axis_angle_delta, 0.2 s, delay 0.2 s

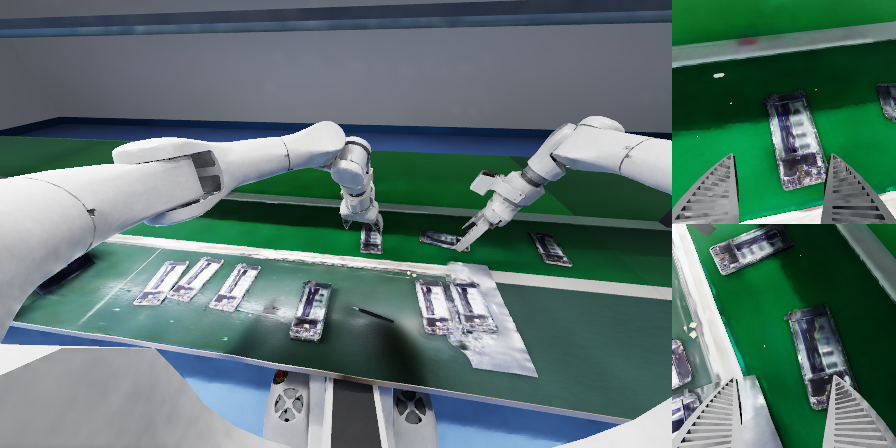R 366 -352 80, 20 32 -92, 85 -53 0, 100. L 408 -45 85, 47 -15 -87, -30 -95 0, 99. Base. Camera -235 26 572, 81 2 -59, 2 -100 -1

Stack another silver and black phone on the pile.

right position: 0.0 0.0 0.0; gripper: 10.1
left position: 0.0 0.0 0.0; rotation: -0.99 0.06 0.12 0.1; gripper: 10.0
base: -0.4 -2.0 2.0
